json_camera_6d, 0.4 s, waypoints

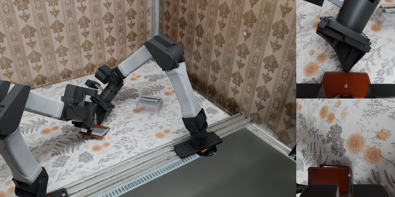R -206 103 1185, -60 80 10, 25 7 97, 0. L -232 112 1113, 23 12 96, 95 18 -25, 19. Camera 762, 0 -84 -55
{"right": {"position": [-0.206, 0.103, 1.185], "rotation": [-0.762, -0.601, 0.241, 0.250, 0.071, 0.966], "gripper": 0.000}, "left": {"position": [-0.232, 0.112, 1.113], "rotation": [0.206, -0.976, 0.075, 0.950, 0.181, -0.254], "gripper": 0.019}}

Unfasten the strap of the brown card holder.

{"right": {"position": [-0.203, 0.110, 1.189], "rotation": [-0.770, -0.589, 0.245, 0.258, 0.063, 0.964], "gripper": 0.000}, "left": {"position": [-0.239, 0.153, 1.110], "rotation": [0.225, -0.960, 0.169, 0.949, 0.176, -0.261], "gripper": 0.034}}
